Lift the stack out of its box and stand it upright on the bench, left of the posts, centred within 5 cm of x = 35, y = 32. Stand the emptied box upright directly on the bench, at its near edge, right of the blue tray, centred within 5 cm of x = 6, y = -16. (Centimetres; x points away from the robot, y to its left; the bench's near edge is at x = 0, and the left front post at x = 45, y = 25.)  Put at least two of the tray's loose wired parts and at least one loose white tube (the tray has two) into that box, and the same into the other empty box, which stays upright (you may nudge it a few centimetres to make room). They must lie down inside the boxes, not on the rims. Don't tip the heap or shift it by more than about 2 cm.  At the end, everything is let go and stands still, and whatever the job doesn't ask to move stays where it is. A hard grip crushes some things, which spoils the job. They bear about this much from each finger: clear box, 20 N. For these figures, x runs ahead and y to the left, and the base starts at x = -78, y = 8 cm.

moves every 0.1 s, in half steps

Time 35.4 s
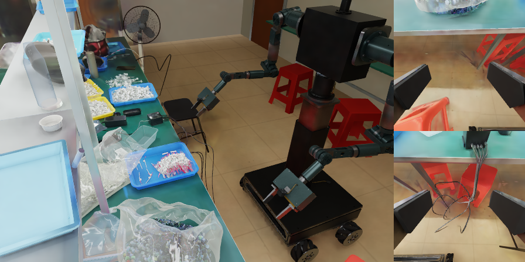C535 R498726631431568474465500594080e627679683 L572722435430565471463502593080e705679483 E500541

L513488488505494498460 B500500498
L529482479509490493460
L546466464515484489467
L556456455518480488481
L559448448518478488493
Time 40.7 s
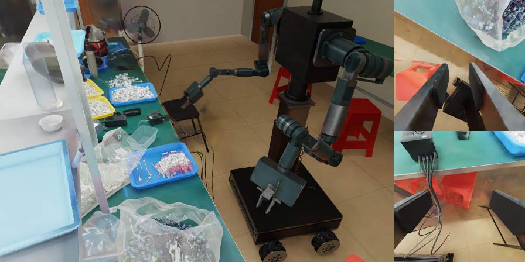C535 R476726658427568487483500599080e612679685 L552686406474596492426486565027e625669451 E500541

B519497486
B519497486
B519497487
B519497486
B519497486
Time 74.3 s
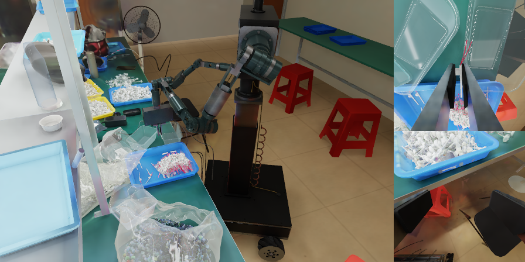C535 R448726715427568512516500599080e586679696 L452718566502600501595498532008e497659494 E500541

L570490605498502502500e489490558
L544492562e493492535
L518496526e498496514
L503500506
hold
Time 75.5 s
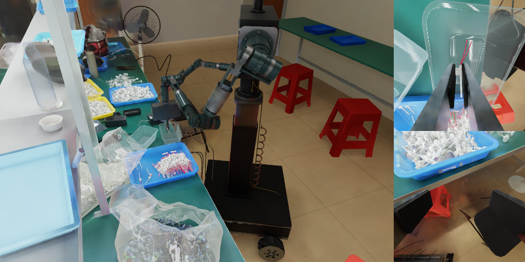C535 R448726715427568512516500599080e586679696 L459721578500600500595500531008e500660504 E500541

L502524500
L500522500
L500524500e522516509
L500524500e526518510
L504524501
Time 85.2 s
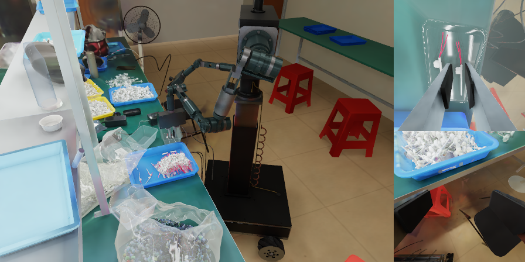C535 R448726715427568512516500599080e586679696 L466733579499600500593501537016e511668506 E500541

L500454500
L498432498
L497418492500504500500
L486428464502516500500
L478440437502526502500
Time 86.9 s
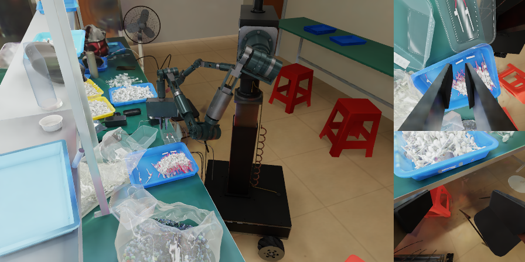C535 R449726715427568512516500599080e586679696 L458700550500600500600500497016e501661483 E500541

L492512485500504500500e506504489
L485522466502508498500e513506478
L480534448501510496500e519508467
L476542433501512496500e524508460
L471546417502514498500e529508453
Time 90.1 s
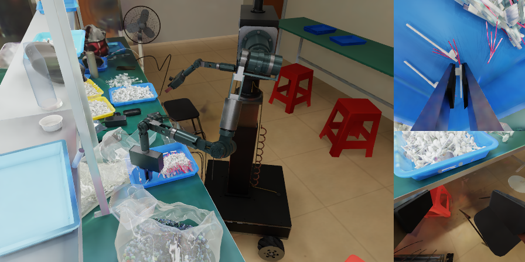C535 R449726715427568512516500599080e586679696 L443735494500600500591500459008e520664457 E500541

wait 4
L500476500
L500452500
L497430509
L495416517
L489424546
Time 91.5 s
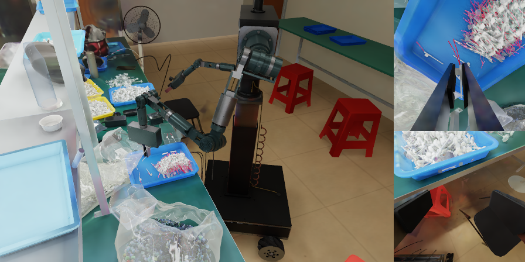C535 R449726715427568512516500599080e586679696 L441712510500600501591500459008e510661465 E500541

hold
hold
L496506517e493500509
L487518563504498497500e475498536
L478526621505498495500e450492570
L472524664505500495500e432480597
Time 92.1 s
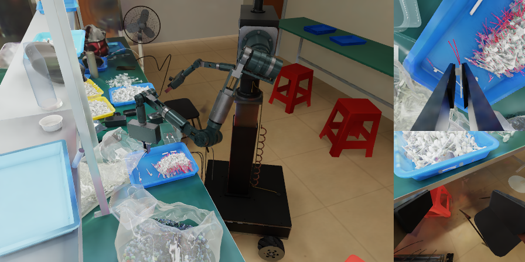C535 R448726715427568512516500599080e586679696 L438717526503600503592498460008e504660475 E500541

L471516686e424466615
L472504680498502500500e427454620
L475494657495502505500e436446613
L480486622495502507500e453450590
L488488571495502505500e472466557
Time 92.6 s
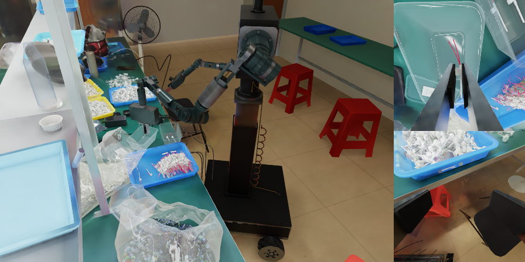C535 R449726716427568512516500599080e586679696 L432717566501600501591499459008e488650500 E500541

L494494527e489484524
L497498507
hold
hold
hold
L500510498
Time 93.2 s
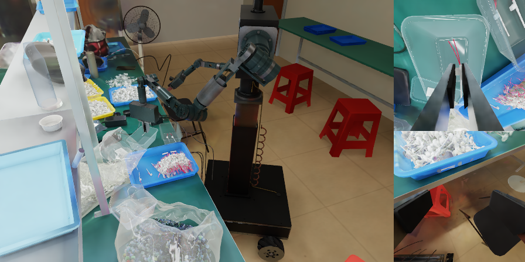C535 R449726716427568512516500599080e587679696 L432717568501600500591499459008e487648503 E500541

L497518496
L497522496
L497524496
L498524498
L498522498
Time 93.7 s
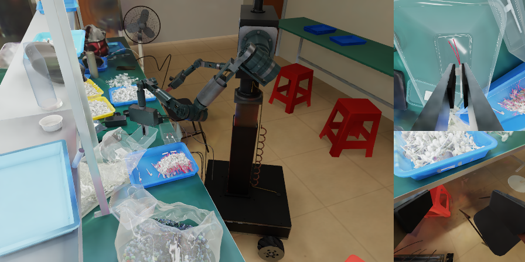C535 R449726716427568512516500599080e587679696 L430722567500600500591500459008e487649503 E500541

L500522498
L502524498
L500524500
L500524500
L502522500
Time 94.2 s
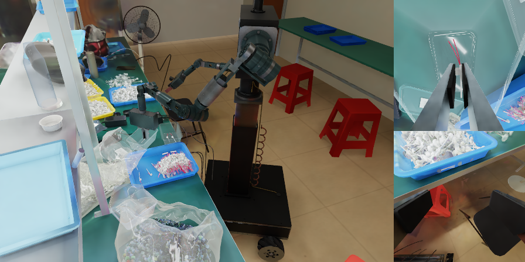C535 R449726716427568512516500599080e587679696 L430728567500600500591500459008e488649504 E500541

L502522500
L500524500
L500524500
L500512500502500500509
L502504500502500500509
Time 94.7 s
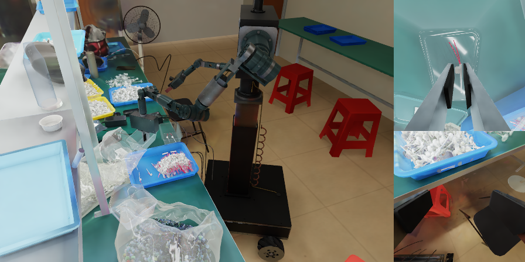C535 R449726716427568512516500599080e587679696 L430733567500600500591500459014e489650505 E500541

hold
hold
hold
hold
L500474500
L500450500
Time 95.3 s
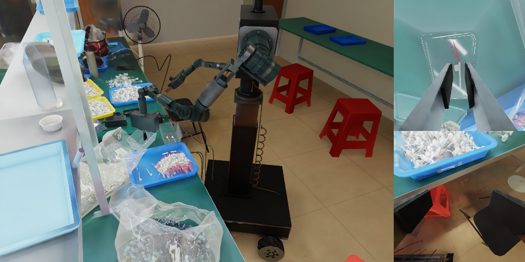C535 R449726716427568512516500599080e587679696 L431730567500600501591500459016e489650504 E500541

L499430492500498500500
L498414484500494500500
L497426454500482502500
L499440429500472502500
L500460433500474500500
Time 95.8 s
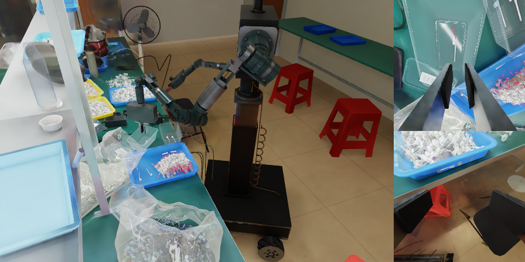C535 R449726716427568512517500599080e587679696 L431711557500600501596500473016e488650495 E500541

L499472452500482500500
L500486476500490500500
L501496494
hold
hold
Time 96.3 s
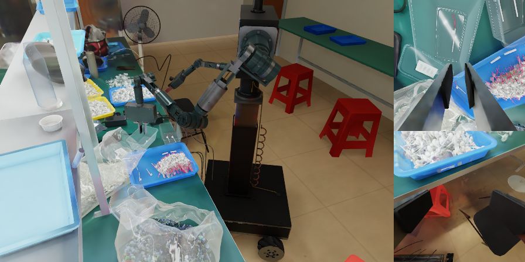C535 R449726716427568512517500599080e587679696 L431709552500600501598501479016e490651488 E500541

hold
L499516468502494498500e511510480
L499548387503476493500e540530431
L502576291503458493500e574546379
L510576231500450498500e600540353
L517552236494454503500e598522365
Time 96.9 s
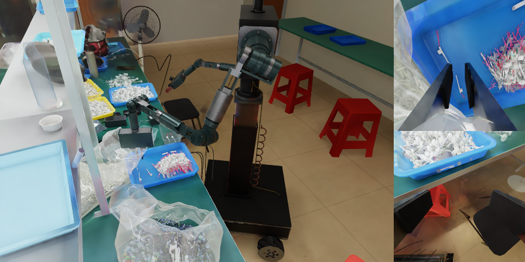C535 R449726716427568512517500599080e587679696 L431722509501600503600498509016e503658468 E500541

L516524317492470503500e567506410
L511508425496488501500e527500465
L504502485
hold
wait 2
L495508505498498500500
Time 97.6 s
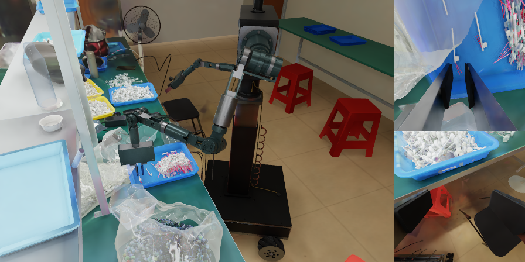C535 R448726715427568512516500599080e586679696 L434725491501600500598499519016e511659458 E500541

L489514510498496502500
L494520511
L497524505
L498524502
L500524502
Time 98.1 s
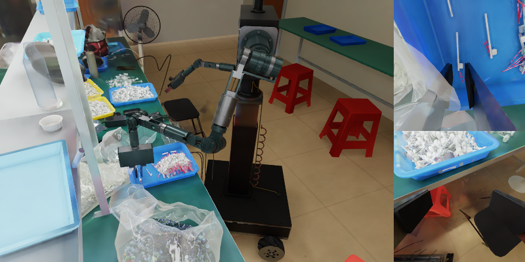C535 R448726715427568512516500599080e586679696 L432730493499600500598501521016e511660460 E500541

L502524500
L502524500
L500524500
L500524502
L500514500500500498489
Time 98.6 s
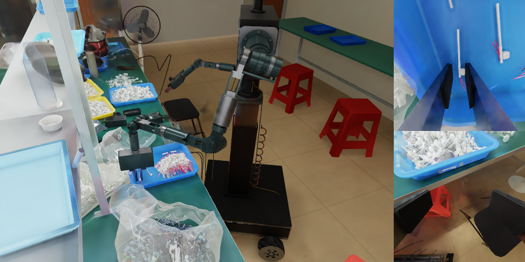C535 R448726715427568512516500599080e586679696 L432734493499600500598501521012e511660461 E500541

L500504500500500500489
L504504501
L502498502
hold
hold
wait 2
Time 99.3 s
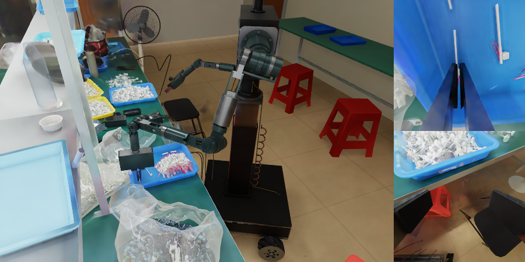C535 R448726715427568512516500599080e586679696 L432734493499600500598501520002e511660461 E500541

L502478500
L500454502
L497432509500502500500
L496418515500506500500
L492428544500518500500
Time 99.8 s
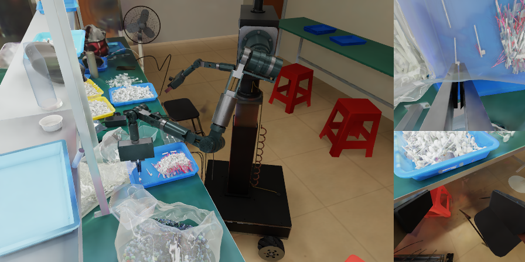C535 R448726715427568512516500599080e586679696 L433721496500600499599500517002e509658460 E500541

L488442571500528500500
L488446581500530500500
L488446581500530502500
L491458564502524502500
L493470548502518500500
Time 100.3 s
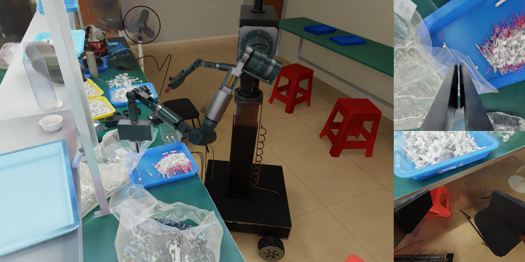C535 R448726715427568512516500599080e586679696 L430708514500600500600500492002e500655467 E500541

L495484523500510500500
L497494509
hold
hold
L500500500500500500515
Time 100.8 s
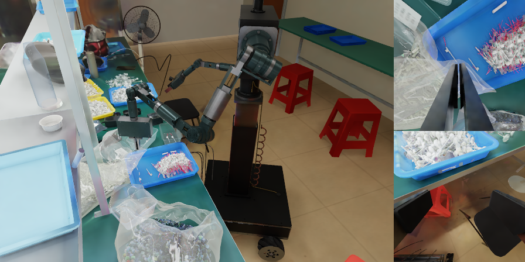C535 R448726715427568512516500599080e586679696 L430707516500600500599500489007e498654469 E500541

L500500500500500500515
hold
hold
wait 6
L504512497500492500500e513512504
L518544483502468502500e544542512
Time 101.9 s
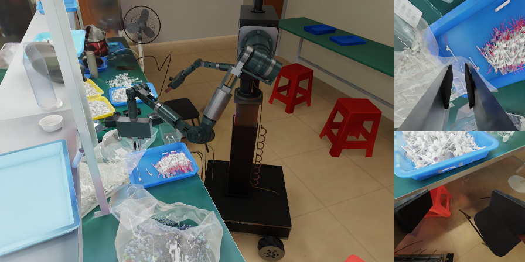C535 R448726715427568512516500599080e586679696 L430708515499600500600501496016e501656469 E500541

L537578464504444501500e584570520
L558600445504432497500e607578524
L569596435499436496500e607566524
L555568449497456496500e575542517
L527528480500482498500e533516507
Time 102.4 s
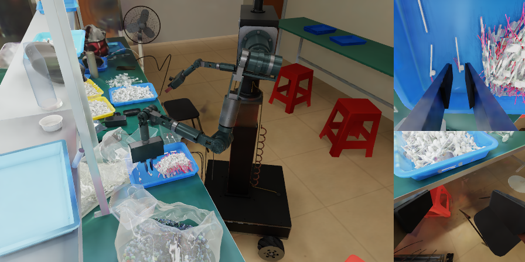C535 R449726716427568512516500599080e586679696 L443728502500600500590500543016e522671474 E500541

L508506497
hold
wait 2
L506506497500494500500
L509512495500486500500
L505516495502490500500
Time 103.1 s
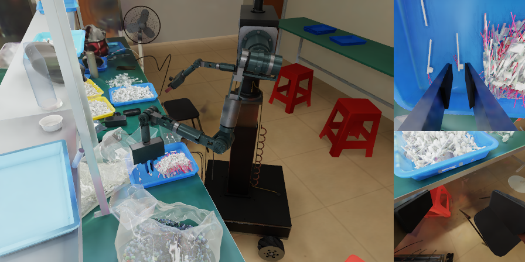C535 R449726715427568512516500599080e586679696 L443729501500600500588500548016e523671475 E500541

L506520497502496500500
L504520497
L502522500
L500522500
L500520500
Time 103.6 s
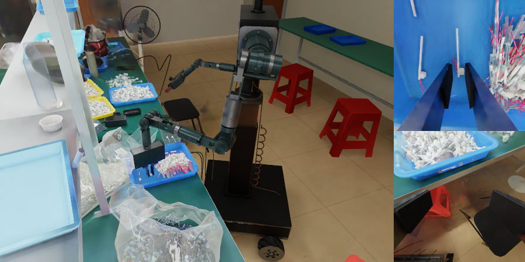C535 R449726715427568512516500599080e586679696 L443735501500600501587500550016e525672475 E500541

L502510500500500498489
L502502500500500498489
hold
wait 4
L500476500
L500452500
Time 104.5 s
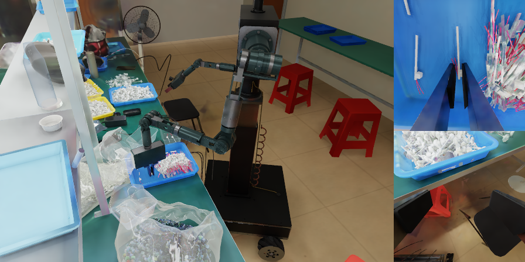C535 R449726715427568512516500599080e586679696 L445733501501600501587499549008e524672475 E500541

L495432509500502502500
L493418517500506502500
L485426545500518502500
L476440568500528502500
L479456562500526500500
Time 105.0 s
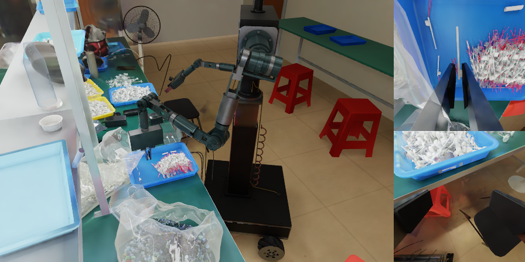C535 R448726715427568512516500599080e586679696 L441715511500600501593500537008e517669478 E500541

L483468545500518500500
L491484524500508500500
L497496507
hold
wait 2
L496502513500504500500e494498503
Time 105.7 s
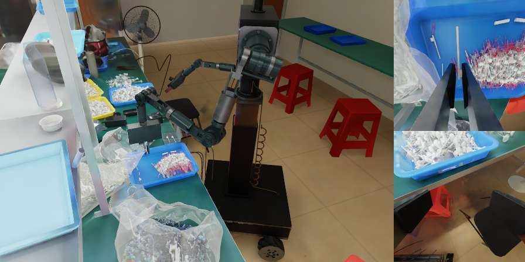C535 R448726715427568512516500599080e586679696 L440713515501600500595499531008e511667481 E500541

L486508543502512500500e480492515
L476514581506522499500e462482530
L470518612506530497500e446472543
L467516628504536497500e435462554
L465514633504538499500e430452561
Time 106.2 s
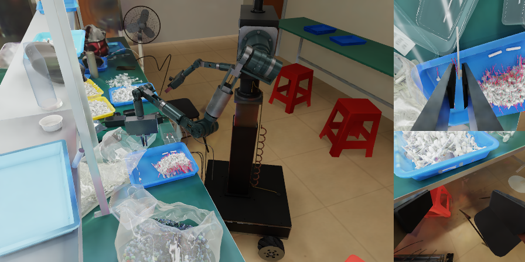C535 R448726715427568512516500599080e586679696 L433717541503600504600496506008e500660490 E500541

L467510628500536500500e432444561
L468506610496534503500e436440560
L469502590497530505500e446440555
L471500565495524505500e457446547
L474498542495518505500e469456537
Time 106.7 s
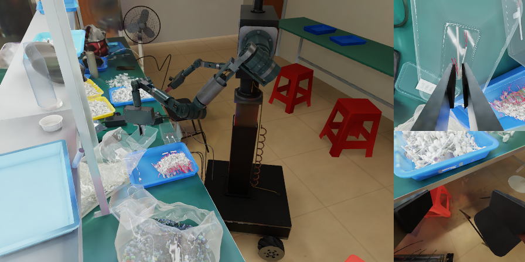C535 R448726715427568512516500599080e586679696 L426719565502600501598498479008e486647504 E500541

L484496525497510505500e481474523
L493498509e493490507
hold
hold
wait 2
L500510500
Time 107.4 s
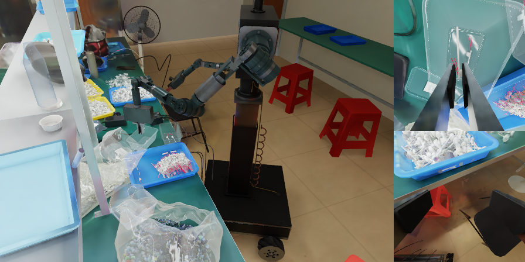C535 R448726715427568512516500599080e586679696 L424719567500600500597500476008e484644506 E500541

L498520498
L500524500
L500522500
L500522500
L500524500
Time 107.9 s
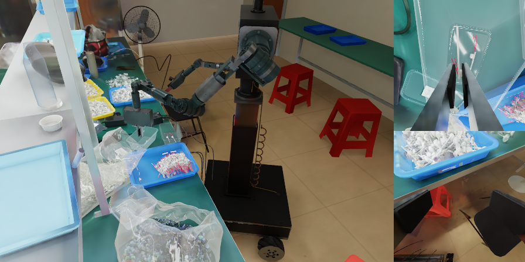C535 R448726715427568512516500599080e586679696 L423724567500600500597500477008e485644507 E500541

L500524500
L500524500e495494507
L500524500e495494507
L500522498
L502522498
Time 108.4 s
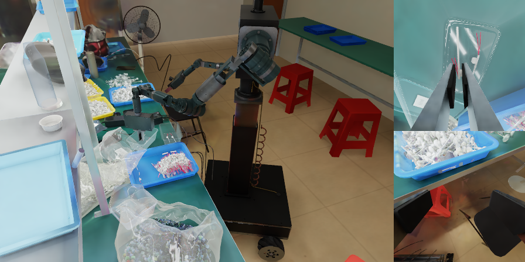C535 R448726715427568512516500599080e586679696 L424731567500600500597500477008e485644509 E500541

L502522500
L500514500500502498509
L500504502500502498509
hold
hold
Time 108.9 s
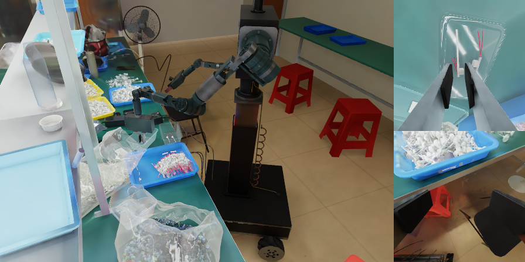C535 R448726715427568512516500599080e586679696 L424734567501600500597499476016e485644510 E500541

hold
hold
L500476500
L500450500
L503428495500502500500
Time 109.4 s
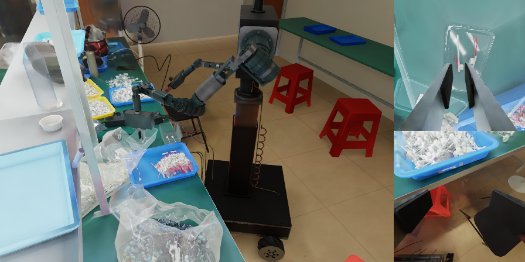C535 R448726715427568512516500599080e586679696 L425726567501600500597499475016e485644507 E500541

L510416488500506500500
L532426471500518502500
L552440454500528502500
L548462456500524500500
L533472467500518500500
